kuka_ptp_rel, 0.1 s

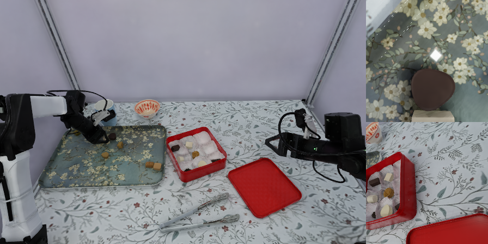R joints 13 65 34 -3 -21 21, 315 -259 160, 67 53 -52, 29 -83 -48, 92. L joints 5 123 87 -38 21 48, 467 378 35, 30 -33 -89, -73 -69 1, 47. Camera -160 14 667, 75 4 -66, 3 -100 -3

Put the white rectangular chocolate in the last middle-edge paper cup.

L: PTP_REL {A1 0.03, A2 0.29, A3 -0.16, A4 0.42, A5 0.01, A6 0.04}
L: GRIP(47.7)
